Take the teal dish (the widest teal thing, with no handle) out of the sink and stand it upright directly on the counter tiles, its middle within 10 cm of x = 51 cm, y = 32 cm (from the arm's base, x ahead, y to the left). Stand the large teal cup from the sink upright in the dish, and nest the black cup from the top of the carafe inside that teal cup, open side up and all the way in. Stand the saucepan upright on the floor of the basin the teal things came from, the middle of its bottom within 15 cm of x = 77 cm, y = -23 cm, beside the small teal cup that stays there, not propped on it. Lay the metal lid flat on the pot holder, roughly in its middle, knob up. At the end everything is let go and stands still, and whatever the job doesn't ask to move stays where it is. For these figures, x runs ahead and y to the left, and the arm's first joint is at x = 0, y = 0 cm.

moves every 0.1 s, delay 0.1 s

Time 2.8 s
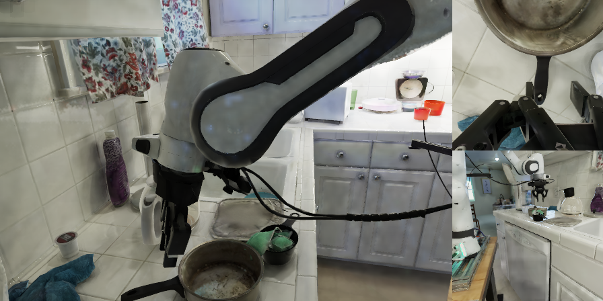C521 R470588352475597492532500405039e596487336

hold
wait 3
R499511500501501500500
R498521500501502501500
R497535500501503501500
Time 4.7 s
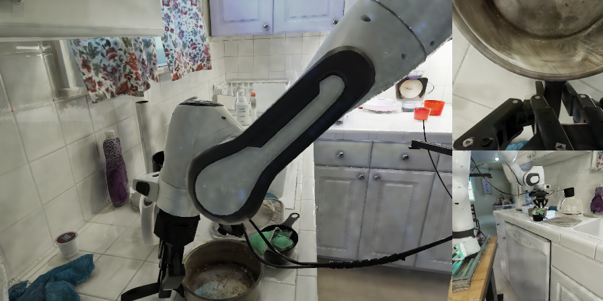C521 R466607352473596492530500405020e587492339

R506501501501501499480
R506500501501500499480
R506500500
R505500500
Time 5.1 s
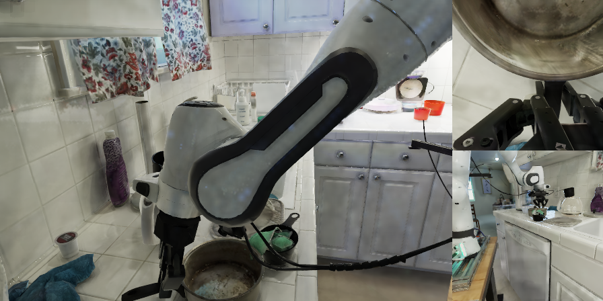C521 R466607352474596494529501404020e587492338

R504500500
R502500500
hold
hold
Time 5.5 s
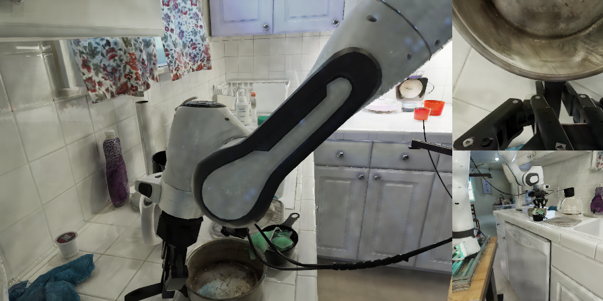C521 R467607352474596494529502404020e588491338

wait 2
R500492500
R500485500
R498476498
R495468495499500499490
R491460492498500498490
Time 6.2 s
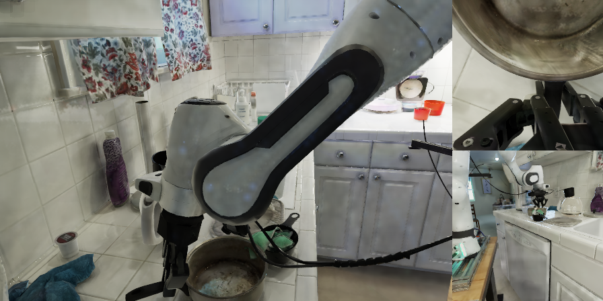C521 R468606352475597494529502404020e588491338

R488456491497499497490
R491455497498495497490
R496456504498492497490
R510460520500484498490
